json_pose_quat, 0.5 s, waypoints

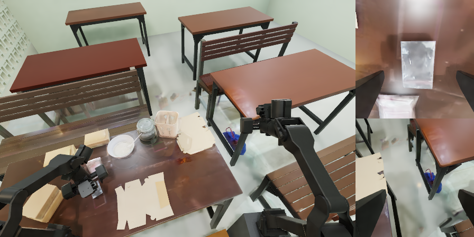R 354 -407 275, 76 -1 -65, -2 -100 -1, 86. L 221 354 43, 0 0 -100, -52 86 0, 85. Camera -111 -55 854, 67 -2 -75, -6 -100 -3
{"right": {"position": [0.354, -0.407, 0.275], "rotation": [0.001, 0.907, -0.013, 0.420], "gripper": 0.086}, "left": {"position": [0.221, 0.354, 0.043], "rotation": [0.001, 0.269, -0.963, 0.001], "gripper": 0.085}}

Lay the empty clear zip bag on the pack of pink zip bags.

{"right": {"rotation": [0.001, 0.907, -0.013, 0.421]}, "left": {"position": [0.224, 0.354, 0.033], "gripper": 0.079}}
